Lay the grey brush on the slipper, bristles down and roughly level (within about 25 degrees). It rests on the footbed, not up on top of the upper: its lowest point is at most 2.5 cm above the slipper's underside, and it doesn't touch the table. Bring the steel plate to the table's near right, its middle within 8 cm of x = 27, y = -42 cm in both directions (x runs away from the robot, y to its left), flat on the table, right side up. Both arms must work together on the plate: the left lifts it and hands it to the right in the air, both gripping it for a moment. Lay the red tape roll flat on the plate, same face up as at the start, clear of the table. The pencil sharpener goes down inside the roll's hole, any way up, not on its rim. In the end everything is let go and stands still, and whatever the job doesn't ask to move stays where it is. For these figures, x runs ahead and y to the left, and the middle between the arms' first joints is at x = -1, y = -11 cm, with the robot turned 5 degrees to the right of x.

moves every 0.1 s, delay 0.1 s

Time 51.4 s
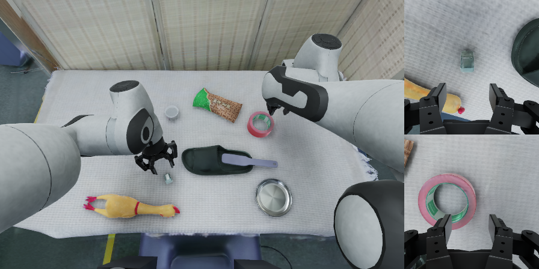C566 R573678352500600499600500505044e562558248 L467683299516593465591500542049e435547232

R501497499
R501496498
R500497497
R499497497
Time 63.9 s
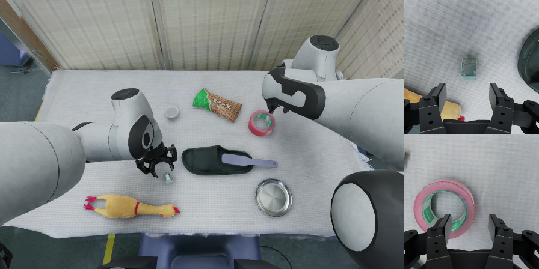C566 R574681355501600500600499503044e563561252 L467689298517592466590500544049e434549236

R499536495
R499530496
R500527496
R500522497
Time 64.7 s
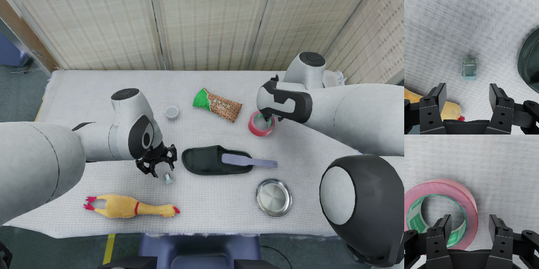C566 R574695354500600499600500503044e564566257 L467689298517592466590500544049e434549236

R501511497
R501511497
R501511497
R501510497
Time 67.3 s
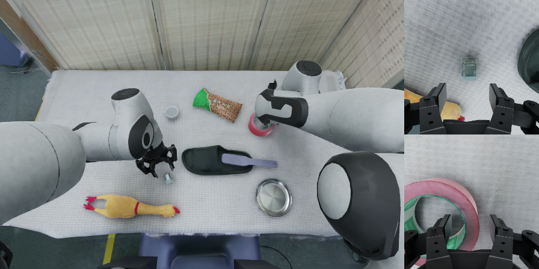C566 R574700353501600501600499503042e564567259 L467689298517592465590500544049e434549237

R501500501499500500460 L500506502500501500500
R500500501499500500473 L500508502
R500489501499500500484 L500509503501502500500
R500477501500500500484 L501510503
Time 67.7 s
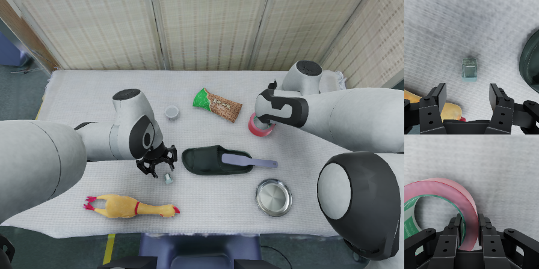C566 R574700353501600501600499503017e564566258 L467691298516592464591501542049e434549238

R500463502500500500484 L501510503
R500452502 L501510503502502500500
R500448496 L501508503
R499448489 L502507503
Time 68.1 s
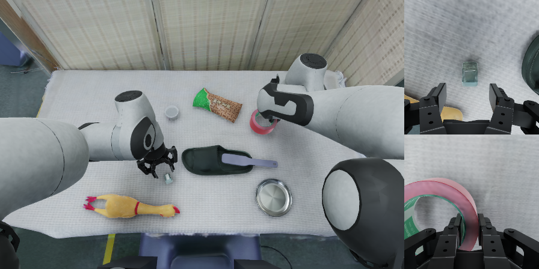C566 R575689353501600500600499503017e563562254 L466693298515592464591501541049e433550240

R499460475 L502506502
R499471462 L502506502
R499485451 L502506502
R500493446 L502506502
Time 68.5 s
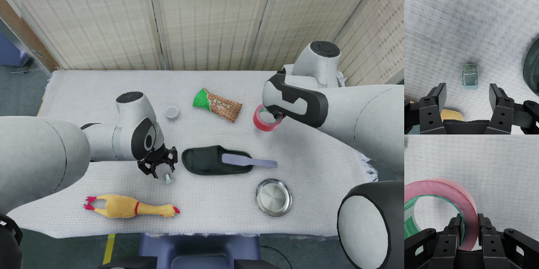C566 R575679346502600500600498503017e562556245 L466694298515592464591501541049e433551241

R500497445 L502506501
R501497447 L502506501
R501497448503498501490 L502506501
R501496449503498501490 L502506501
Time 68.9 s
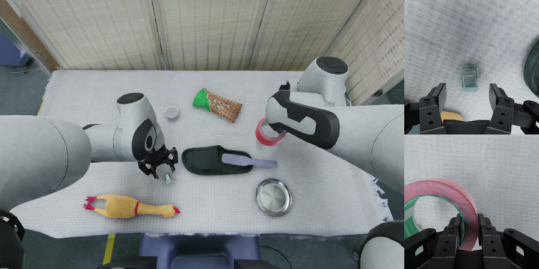C566 R575679331502600498600498502017e561550235 L467696298515592464591501541049e433551242

R501495450504498501490 L502506500
R501495450504498501490 L502506500
R501494450504498501490 L502506500
R501494450504498501490 L501506500
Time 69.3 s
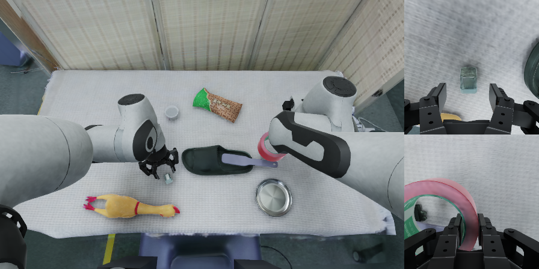C566 R576679316502600498600498502017e560546224 L467697298515592464591501540049e433552243

R501494450504498501490 L501506500
R501494451504498501490 L501506499
R501495451504498501490 L501506499
R501495451504499501490 L501506499
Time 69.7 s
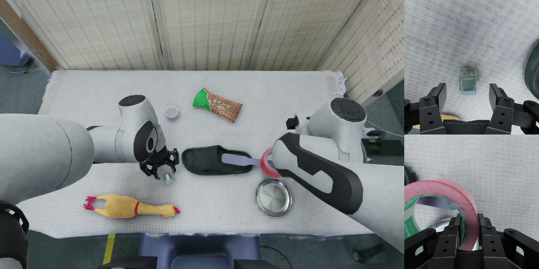C566 R576679301502600497600498503017e558543213 L467698298515592464592500540049e433552244

R502495452504499501490 L500506498
R502496452504499501490 L500506498
R503503455505498501490 L500506498
R503510457505498500490 L500506498
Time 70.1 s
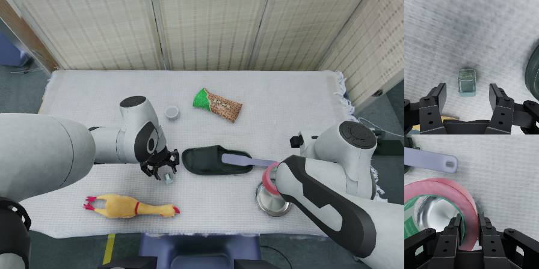C566 R577680287501600497600499502017e557542202 L468699297516592464592500540049e433553245

R503522469505498500490 L500506498
R504528480504498500490 L499506497
R505526491503498500490 L499505498
R506526498 L499505497
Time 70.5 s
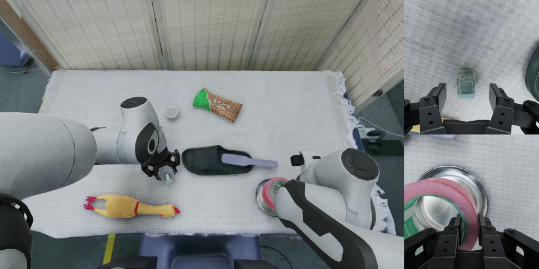C566 R576686277500600500600500502017e556542198 L468700297516592464592500540049e433553245

R507525503 L499505497
R507525505 L499505497
R507523505 L498505497
R507521505 L498505497
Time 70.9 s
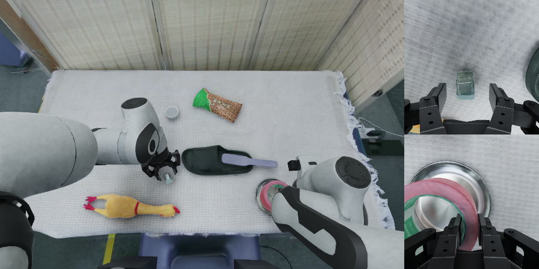C566 R576692277500600500600500502017e558542204 L468700297516592464592500540049e433553246

R507518505 L498505497
R508514506 L498505497
R508513507 L498505497
R507512507 L498505497
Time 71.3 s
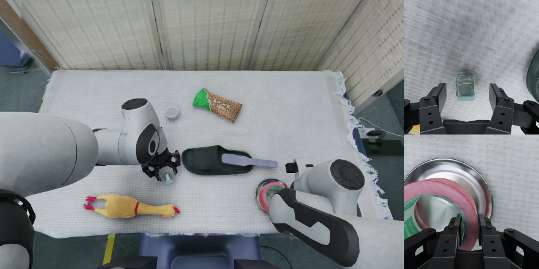C566 R576695276500600499600500502017e559543209 L468701297516592464592500540049e433553246

R507512508 L498505497
R507510507 L498505497
R507508508 L498504497
R507506508 L498503497
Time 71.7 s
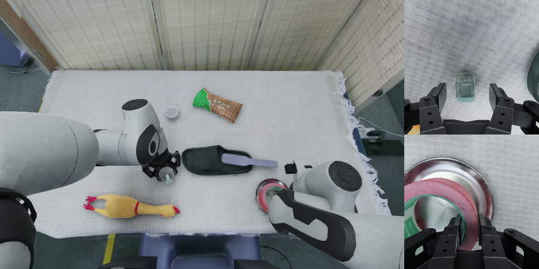C566 R576697276500600499600500502017e560543212 L468702297516592464592500540049e433554247

R507504508 L498503497
R507504509 L498503498
R507504509 L498502497
R507504507 L499500498
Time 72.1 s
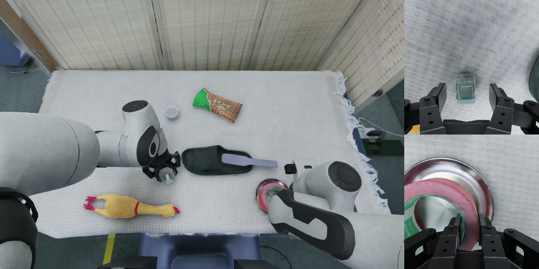C566 R576697277501600500600499503017e560543213 L468703296515592465592500540049e433554247

R505504505 L499499499
R503503503 L499497500
R502501501 L499497500
L499497500
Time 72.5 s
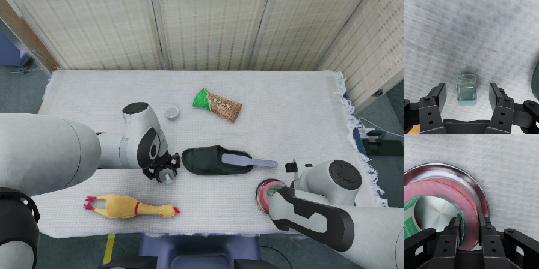C566 R578699278501600500600499504017e561544216 L468703296515593465592500540049e433554247

R499498500 L500497500
R498498500 L500497500
R498498500 L500497499
R498498500 L500498499
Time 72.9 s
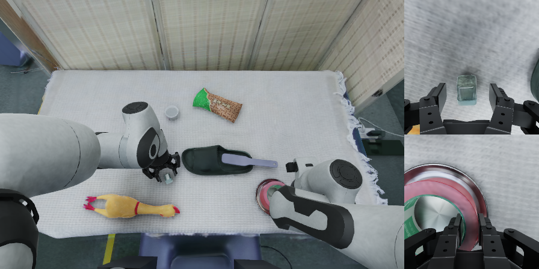C566 R578699278500600500600500504017e561544216 L468702296515593466592500540049e433554246

R498498500
R498498500
R498498500
R498498499
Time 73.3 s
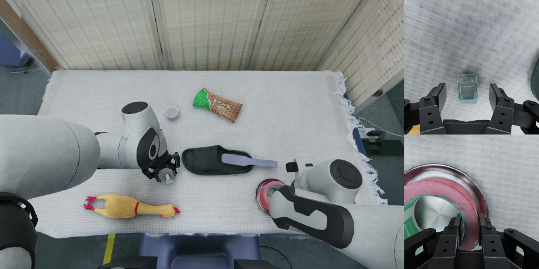C566 R578699278500600500600500504017e561544216 L468702296515593466592500540049e433553246

R499498499
R499498499
R499498499
R500498499
R500498499
R499498499
R499499498
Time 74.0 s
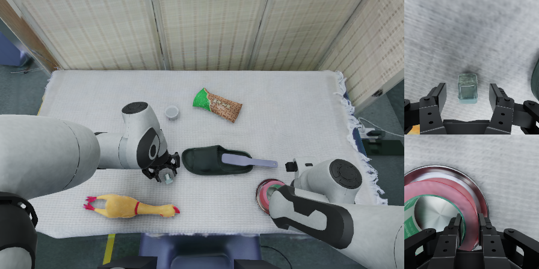C566 R578698279501600501600499504017e561544216 L468702296515593466592500540049e433553246

R499500497
R499500497
R499500497
R499500498
hold
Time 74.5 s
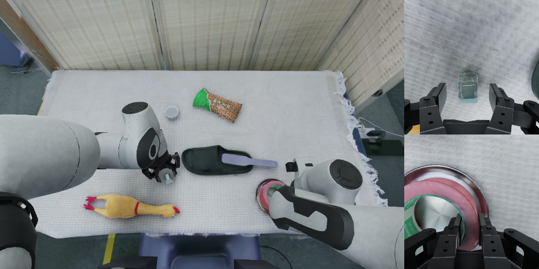C566 R578698279501600501600499504017e561544216 L468702296515593466592500540049e433553246

hold
hold
hold
R500500500500500500518 L501500500500500499460
R500500500500500500518 L501500500500500499460
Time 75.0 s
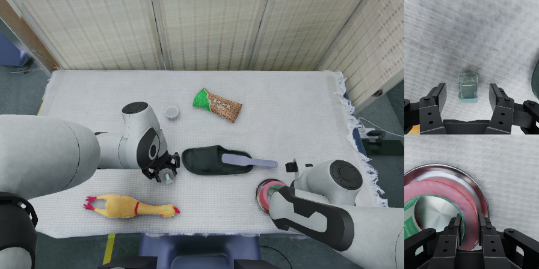C566 R578698278501600501600499504017e560544215 L468702296515593466592500540047e433553246

R500500499500500500518 L501500500500500499460
R500500499500500500509 L501500500500500499467
L501501500500500499478
L501501500500500499478
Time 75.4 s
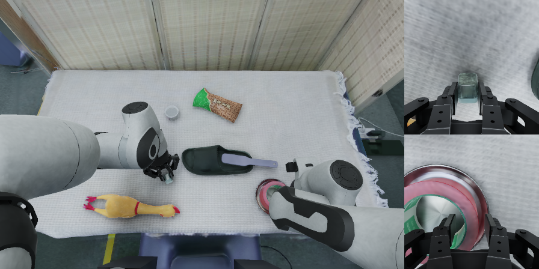C566 R578698278501600501600499504034e560544215 L468702296515593466592500540022e433553246

L501501500500500499478
hold
hold
hold
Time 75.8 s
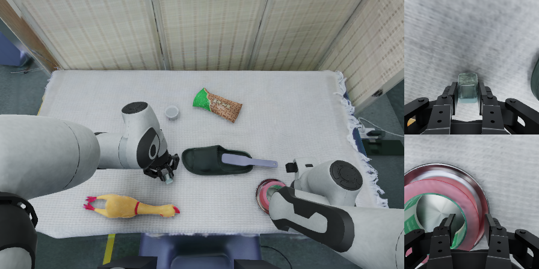C566 R578698278501600501600499504034e560543214 L468702296515593466591500541022e433553246

hold
R500491500
R500480500
R500468501 L499492500
R501459502 L499483500
R503452503 L499473500
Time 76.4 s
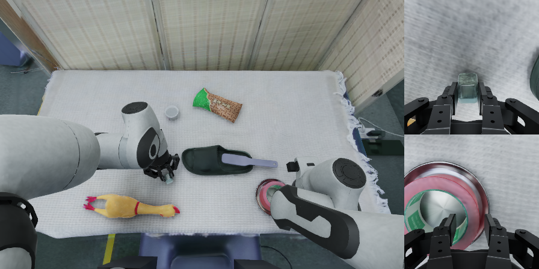C566 R577693278500600500600500504034e559543207 L469702296516593466592499540022e434553245

R504449502 L498463501
R514452502501500499505 L497454501
R524456502501500499505 L497448500
R537465502501500499511 L499446499
